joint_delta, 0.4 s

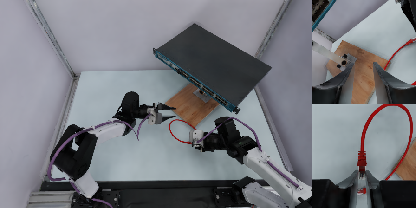R joints 23 57 33 -25 -33 -56, 210 -140 117, 29 72 -63, 94 -10 32, 11. L joints -31 99 54 39 62 44, 313 -40 217, -5 -100 -5, -78 7 -62, 29. Camera -124 20 925, 56 2 -83, -2 -100 -3

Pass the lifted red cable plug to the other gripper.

R454570555735409481489 L484455494471535492501
